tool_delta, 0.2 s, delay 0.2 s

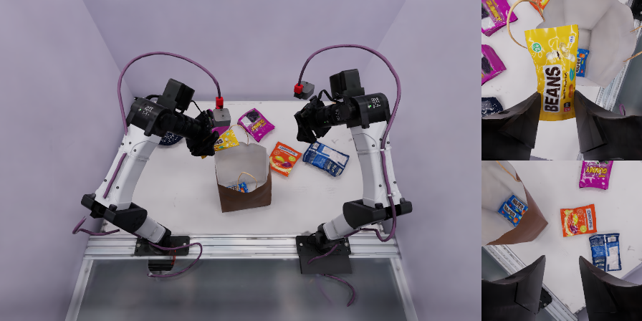R 203 610 449, -49 76 42, 65 1 76, 49. L -91 623 405, 64 74 18, 26 1 -97, 47. Camera 969, 0 87 49, 100 -1 0

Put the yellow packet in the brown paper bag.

R500500500500500500499 L518526517489501509494
